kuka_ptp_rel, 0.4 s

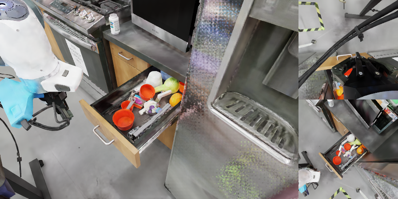R joints -7 8 -32 -150 19 153 -58, 316 -264 37, -1 9 -100, -2 100 9, 0. Camera 312 -686 483, 43 53 -74, 78 -63 0

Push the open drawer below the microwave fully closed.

PTP_REL {A1 -8.04, A2 10.93, A3 9.21, A4 4.90, A5 10.45, A6 6.51, A7 -10.62}
GRIP(0.3)
